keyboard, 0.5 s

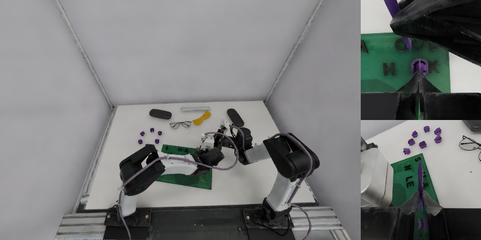R 112 708 442, -95 6 32, 32 26 91, 6. L 106 780 390, 16 64 75, 98 -1 -20, 1. Camera 825, -2 76 65, 100 3 0

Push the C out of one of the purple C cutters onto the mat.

R> d55 r1 w16 k4 e2 l1 x6 L> a2 r8 s1 j1 x1
